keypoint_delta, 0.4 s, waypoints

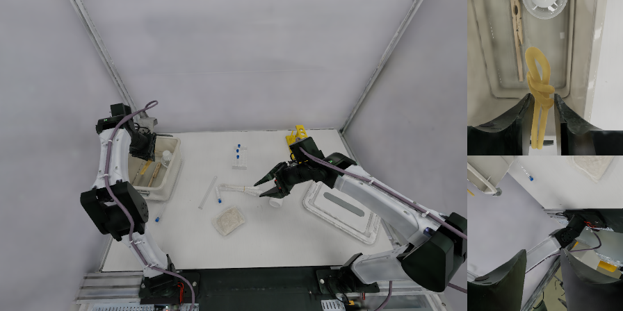R 83 571 321, -70 70 14, 46 59 -66, 33. L -344 595 487, 5 88 48, 99 1 -12, 19. Camera 802, -1 77 63, 100 2 0

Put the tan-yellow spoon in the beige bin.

R500500500498497503502503497 L490512503484497506521498501
